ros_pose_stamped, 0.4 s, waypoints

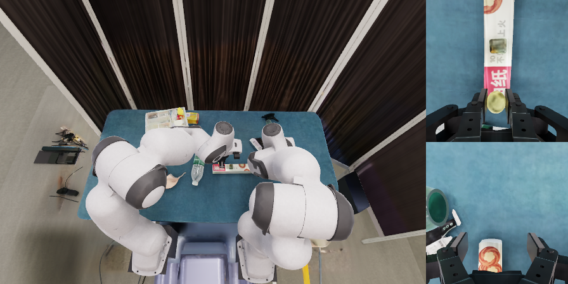R 385 -340 138, 3 -29 -96, -100 -8 -1, 64. L 378 -62 115, 0 0 -100, -100 -7 0, 19. Camera -100 -48 1187, 48 3 -87, 6 -100 0
right_pose: {position: {x: 0.3847, y: -0.3397, z: 0.1384}, orientation: {x: 0.728, y: -0.670, z: 0.109, w: 0.097}}
right_gripper: {position: 0.0645}
left_pose: {position: {x: 0.3776, y: -0.0619, z: 0.1149}, orientation: {x: -0.732, y: 0.681, z: 0.001, w: 0.002}}
left_gripper: {position: 0.0195}

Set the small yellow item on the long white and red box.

right_pose: {position: {x: 0.3848, y: -0.3398, z: 0.1383}, orientation: {x: 0.728, y: -0.670, z: 0.110, w: 0.096}}
left_pose: {position: {x: 0.3772, y: -0.0668, z: 0.0723}, orientation: {x: -0.730, y: 0.684, z: 0.003, w: 0.000}}
left_gripper: {position: 0.0001}
